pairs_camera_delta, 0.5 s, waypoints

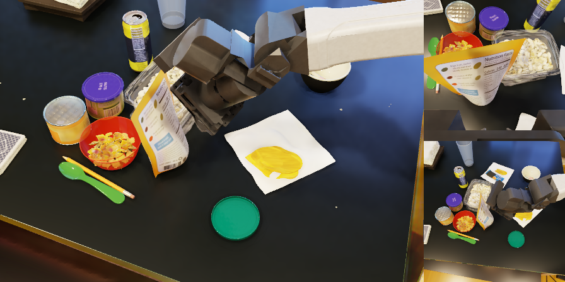R -7 -33 765, -45 12 88, 60 -69 40, 27. Camera 712, 0 -65 -76

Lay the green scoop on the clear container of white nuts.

position x=-133 y=+101 z=-14 rotation rx=+12.4 ry=-12.7 rz=+4.4 grip=+1
